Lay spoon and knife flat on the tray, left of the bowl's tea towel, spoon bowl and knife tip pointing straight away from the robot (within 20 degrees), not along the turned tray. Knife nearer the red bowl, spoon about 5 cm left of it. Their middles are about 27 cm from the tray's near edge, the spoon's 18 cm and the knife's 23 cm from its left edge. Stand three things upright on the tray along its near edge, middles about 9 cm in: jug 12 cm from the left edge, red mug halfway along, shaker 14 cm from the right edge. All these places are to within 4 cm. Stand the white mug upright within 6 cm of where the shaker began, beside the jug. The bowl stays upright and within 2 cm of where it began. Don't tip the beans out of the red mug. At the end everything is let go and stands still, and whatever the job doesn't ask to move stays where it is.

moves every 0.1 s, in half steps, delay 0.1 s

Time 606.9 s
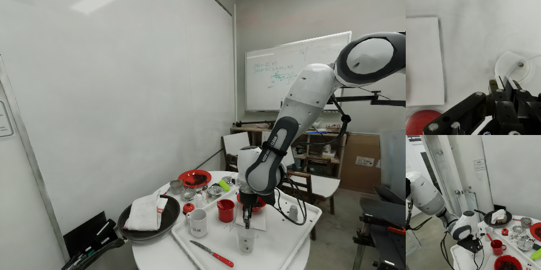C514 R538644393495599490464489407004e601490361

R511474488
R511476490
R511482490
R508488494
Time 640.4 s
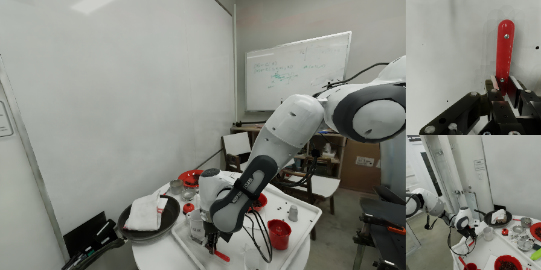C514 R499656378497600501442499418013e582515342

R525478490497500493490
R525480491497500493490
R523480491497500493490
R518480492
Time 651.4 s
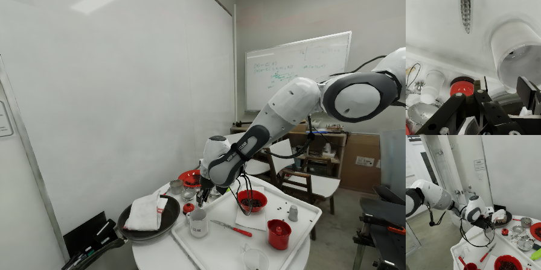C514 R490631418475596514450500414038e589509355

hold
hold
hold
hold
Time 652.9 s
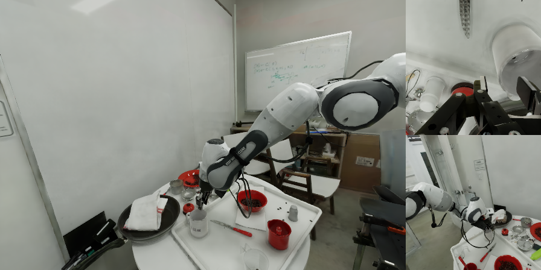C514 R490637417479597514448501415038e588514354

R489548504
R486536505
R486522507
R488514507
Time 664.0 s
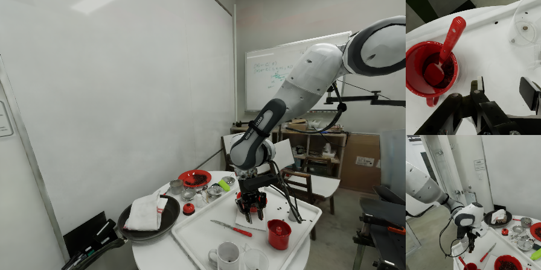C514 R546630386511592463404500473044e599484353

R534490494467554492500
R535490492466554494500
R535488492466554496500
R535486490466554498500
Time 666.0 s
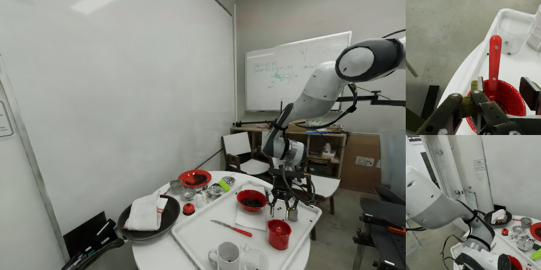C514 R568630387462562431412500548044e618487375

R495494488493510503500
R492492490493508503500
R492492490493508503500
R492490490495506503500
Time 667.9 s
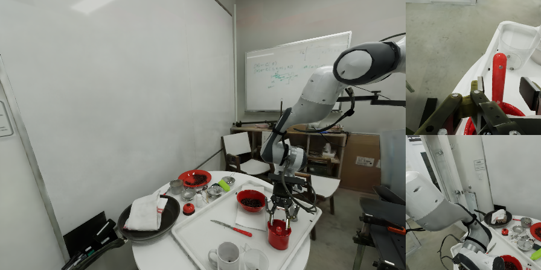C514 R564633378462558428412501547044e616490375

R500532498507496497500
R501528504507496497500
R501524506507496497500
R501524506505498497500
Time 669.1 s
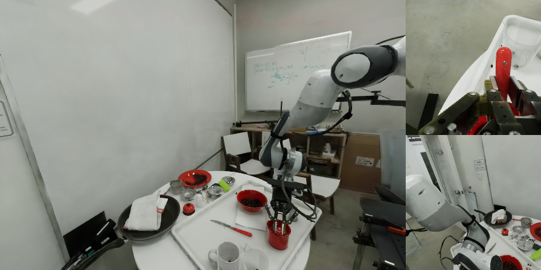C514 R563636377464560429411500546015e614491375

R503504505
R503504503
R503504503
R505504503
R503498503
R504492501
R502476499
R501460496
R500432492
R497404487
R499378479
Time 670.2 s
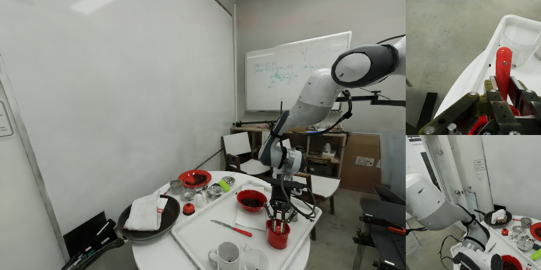C514 R562634378463561430411499546015e615489373

R503358472
R510368467
R514386466
R520416466495500497490
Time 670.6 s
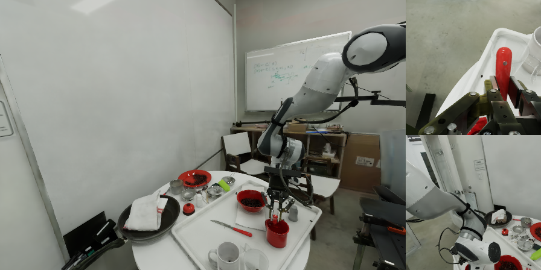C514 R559620378463562431411498546015e617480369

R522440466493500496490
R522456468492498498490
R520464470492498498490
R519464474492498498490
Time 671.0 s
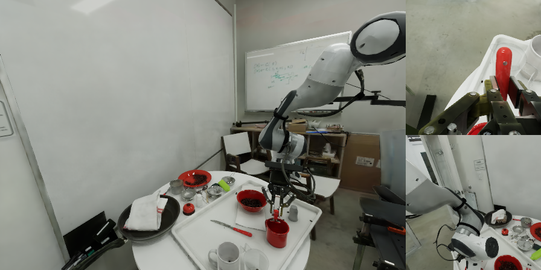C514 R560617377463562431411499546015e618476367

R516464475494498499490
R516464477494498499490
R513468480
R509474488
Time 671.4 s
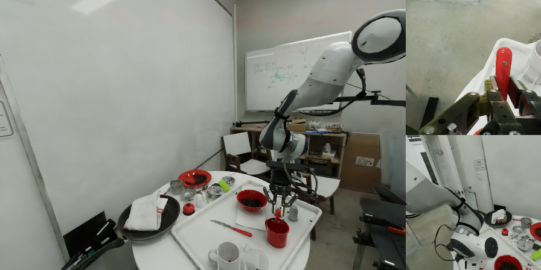C514 R561615375464560429411500545015e619475366

R506484493
R502494499
hold
R500506502
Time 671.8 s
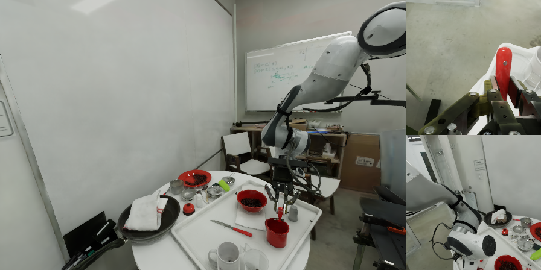C514 R562612374464560429411500545015e620472364

R498508501
R497506503
R497506503
R497502503502498499490
R497496503502494499490
R487490509509486496490
R474484514514478493490
R457498525520468492490
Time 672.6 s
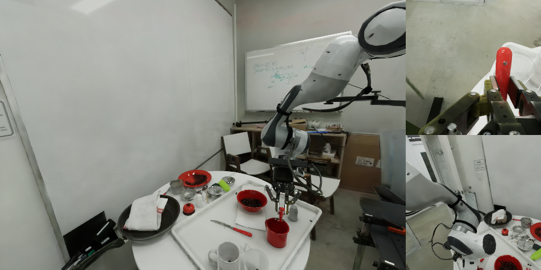C514 R563612374469562428408501540015e619472363

R444514530527460492490
R438534535530456493490
R437556539532456493490
R439572539532456495490
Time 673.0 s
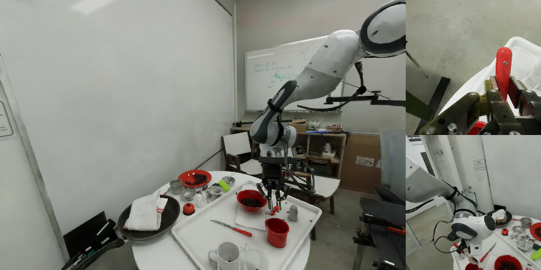C514 R556612377487573432402501519015e614474360

R441580541532454497490
R442582544531454499490
R440580545531454501490
R438578545532454505490
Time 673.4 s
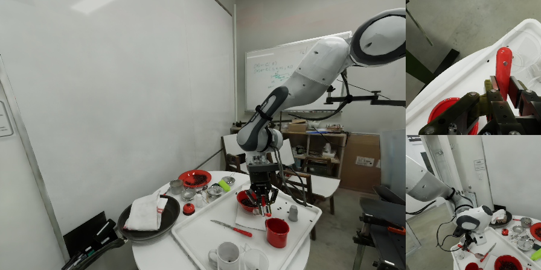C514 R550621381504582443400502497015e606480358

R436576542531452507490
R437576540530450511490
R437574540530448513490
R437574540527448515490
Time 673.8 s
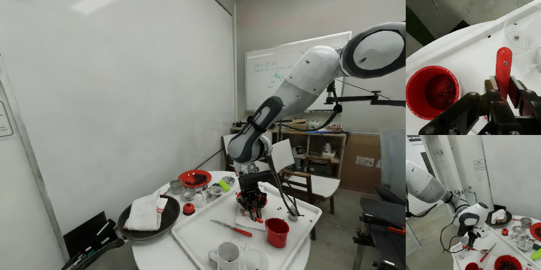C514 R543629385513590459403503475015e599487356

R439574541527446515490
R439574541527446517490
R437574539526446519490
R436574536526446521490
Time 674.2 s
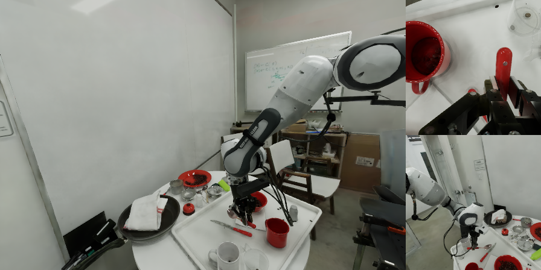C514 R536638390516596476412502452015e594493353

R436574536524446522490
R438572537524446522490
R440572537521446524490
R452554528514460518490
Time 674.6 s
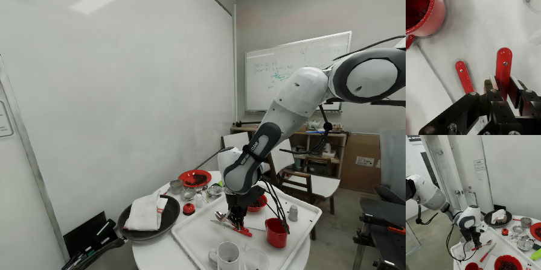C514 R528647394510599491426502433015e590499352

R458552523512464517490
R458548521512466517490
R463540516509470514490
R467542509507474514490
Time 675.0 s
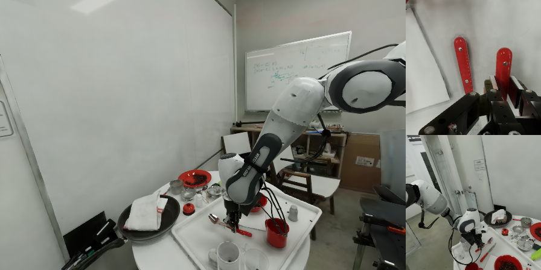C514 R525652397505600499436502423015e589503352

R468542505505476514490
R470538503505478514490
R475538502504482511490
R479536503502484509490
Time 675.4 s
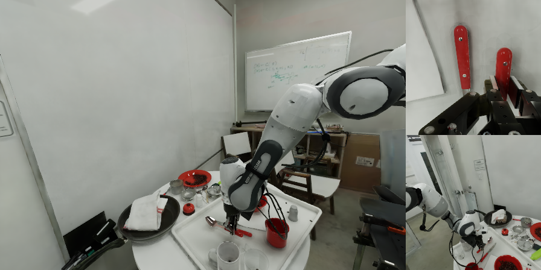C514 R523656398501600502442502418015e588506352

R481534502500486508490
R479530501500488508490
R479528501500490508490
R481526502500490508490
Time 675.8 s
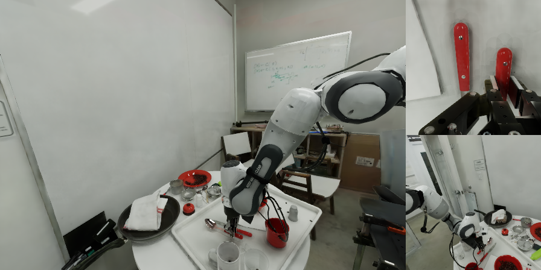C514 R523658398500600503445503417015e588509352

R481524502498490508490
R481522502498492508490
R481520502498492508490
R483518502498492508490
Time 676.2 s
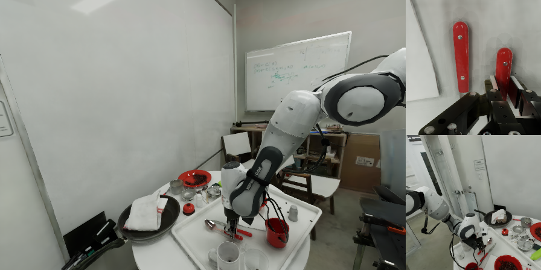C514 R523660398500600503445502416015e587510352

R484516500499492506515
R484516500499494506515
R482514500499494506515
R485514501499494506508
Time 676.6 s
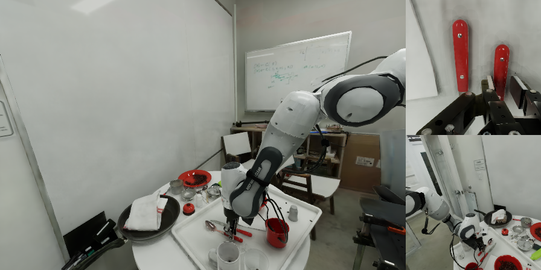C514 R522660398499600503447502415030e588511353

R491512502
R496508501
R498502501
hold
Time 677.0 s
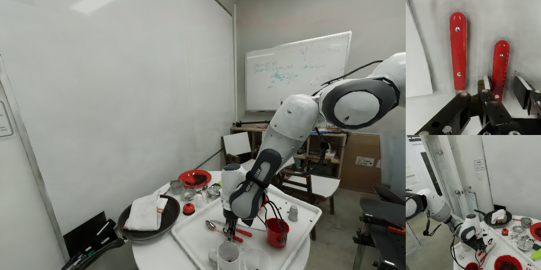C514 R521662398497600502448500414030e588512354

R499496498
R500496498
R502498499
R504498499
R504498499
R504498499
R504498499
R504498499
R504498499
R504498499
R504498499
R504498499
R504498499
R504498499
R504498499
R504498499
R502498499
R502496499
R502496500
R500496500
R500496500
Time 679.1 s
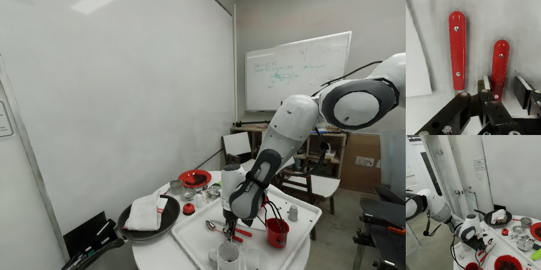C514 R521662398497600502448500414030e588512354

hold
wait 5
R500486498
R500474498
R511438486500502500540
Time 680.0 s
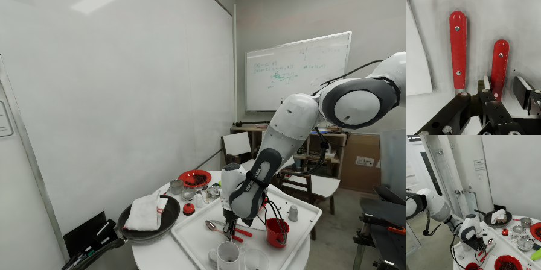C514 R521661398497600502449500414030e588510353

R523408473500502498540
R540380452499502498540
R552364436499502498540
R563356425499502498532
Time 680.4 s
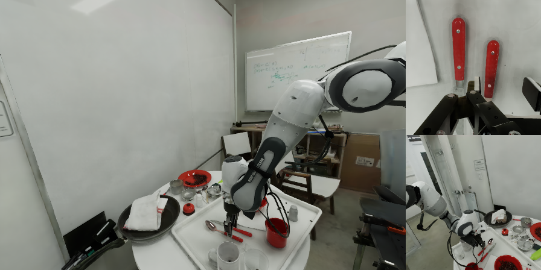C514 R523647394497600502449501414059e591498350

R570354420499504498523
R575354419499504498515
R575356419499504498506
R574356421
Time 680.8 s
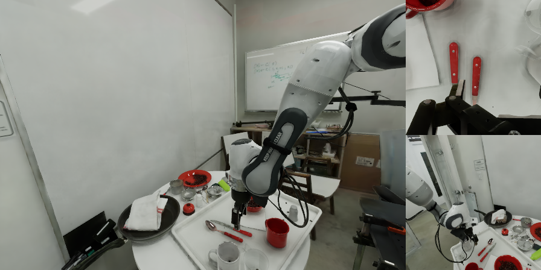C514 R531627383498600502449501414083e599477342

R572356423
R569354424
R567354426499502498500
R567354427
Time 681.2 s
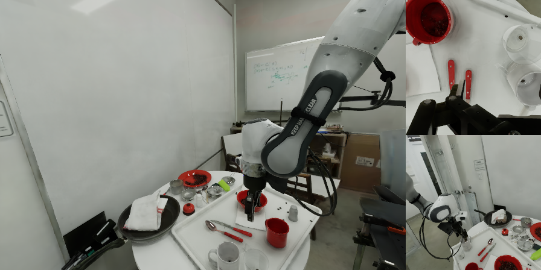C514 R541608372500600501449500414083e613460333

R564354431
R556364439
R550374446
R538402462
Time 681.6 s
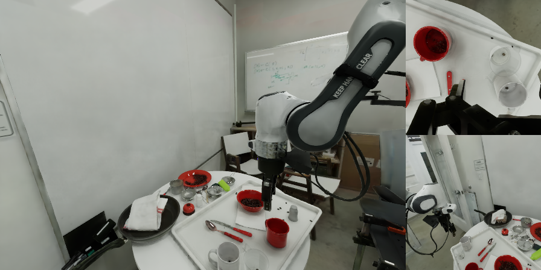C514 R550589361501600499449500414083e630449326

R527426473
R513452489
R503470497
R493482504
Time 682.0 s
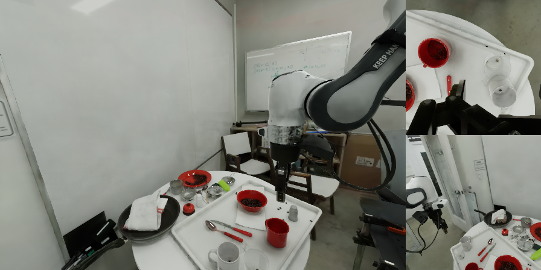C514 R555581357500600499449499414083e641445322

R488486507
R486488509
R484488508
R484488508
R483486510
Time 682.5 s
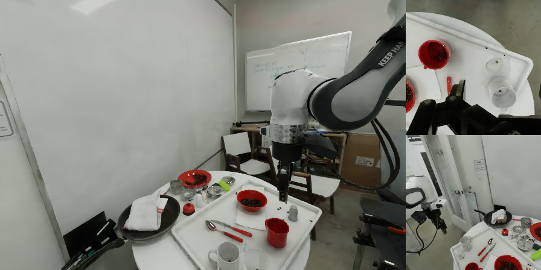C514 R555581356501600499449500414083e642445322

R484488508
R484488508
R486492505
R493498503
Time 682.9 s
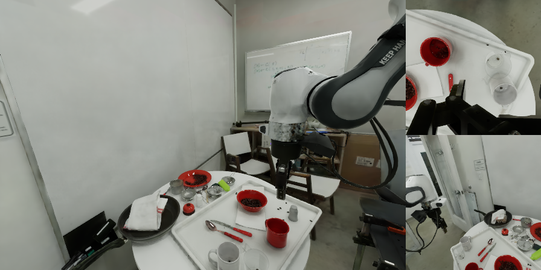C514 R553579358499600501448500414083e643445322

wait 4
R500504502
R500504502
R500504502
R500502502
R497502503
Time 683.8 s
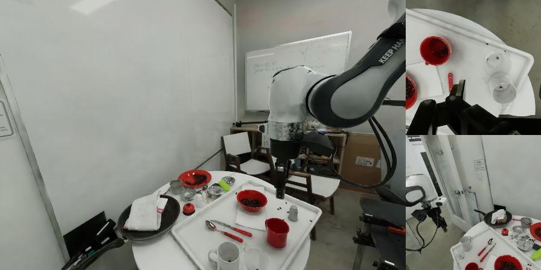C514 R553579357500600501448500414083e642445322

hold
hold
hold
hold
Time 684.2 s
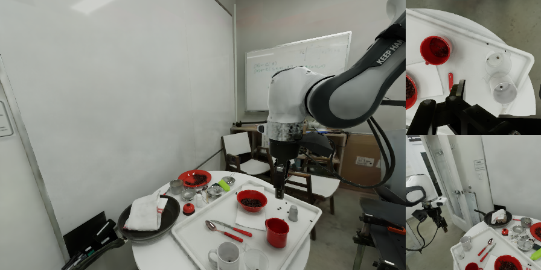C514 R553579358500600501448501415083e642445322

hold
hold
hold
hold
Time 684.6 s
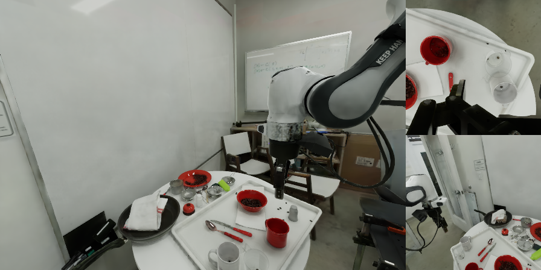C514 R553579358500600501448501415083e642445322

hold
hold
hold
hold
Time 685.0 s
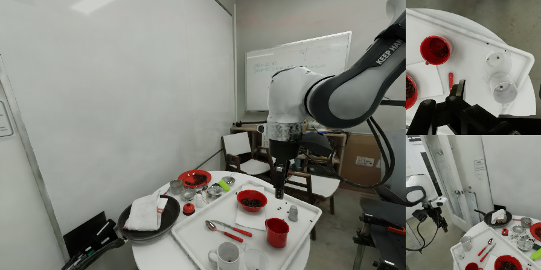C514 R553579358500600501448501415083e642445322

hold
hold
hold
hold
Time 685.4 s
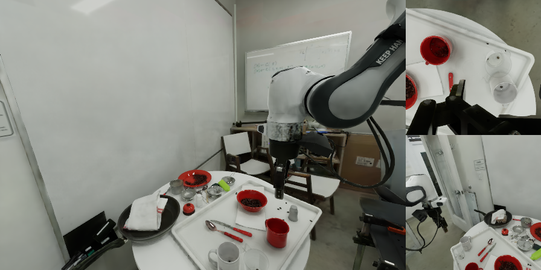C514 R553579358500600501448501415083e642445322

done
